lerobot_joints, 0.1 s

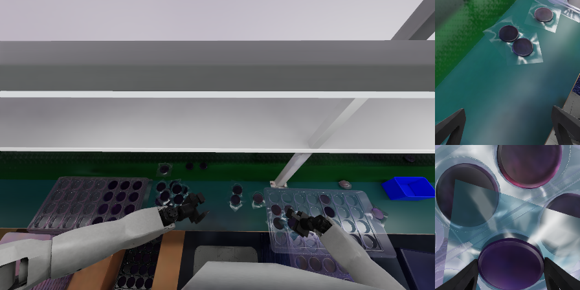R joints 21 -37 15 83 18 -22 39, 296 -367 41, 17 19 -97, 84 -53 4, 62. L joints 20 61 -80 -105 40 7 -4, 350 143 194, 41 -59 -70, -82 -58 0, 84. Torso joints -30. Base. Camera 164 59 1012, 56 2 -83, 2 -100 -1
{"right_j1.pos": 21.4, "right_j2.pos": -37.3, "right_j3.pos": 14.7, "right_j4.pos": 83.4, "right_j5.pos": 18.4, "right_j6.pos": -21.8, "right_j7.pos": 39.1, "right_grip.pos": 69, "left_j1.pos": 20.0, "left_j2.pos": 60.8, "left_j3.pos": -79.7, "left_j4.pos": -105.1, "left_j5.pos": 40.5, "left_j6.pos": 7.2, "left_j7.pos": -4.1, "left_grip.pos": 93, "t1.pos": -30.0, "forward.pos": 0.0, "left.pos": 0.0, "turn_left.pos": 0.0}

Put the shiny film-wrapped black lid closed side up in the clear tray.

{"right_j1.pos": 18.5, "right_j2.pos": -39.2, "right_j3.pos": 18.9, "right_j4.pos": 83.5, "right_j5.pos": 22.6, "right_j6.pos": -25.8, "right_j7.pos": 42.5, "right_grip.pos": 56, "left_j1.pos": 20.0, "left_j2.pos": 60.8, "left_j3.pos": -79.7, "left_j4.pos": -105.1, "left_j5.pos": 40.5, "left_j6.pos": 7.2, "left_j7.pos": -4.1, "left_grip.pos": 94, "t1.pos": -30.0, "forward.pos": 0.0, "left.pos": -0.1, "turn_left.pos": 0.0}
